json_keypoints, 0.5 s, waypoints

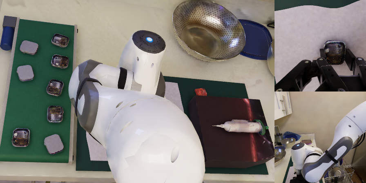R 555 -235 21, 0 0 -100, 100 -9 0, 39. Camera 145 -9 859, 49 -30 -82, -16 -96 25
{"arm": {"points": [555.1, -234.2, 141.1, 525.8, -232.1, 21.1, 584.5, -237.2, 21.1]}}

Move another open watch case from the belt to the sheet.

{"arm": {"points": [552.7, -247.0, 154.3, 499.3, -243.1, 34.2, 606.1, -252.0, 34.3]}}
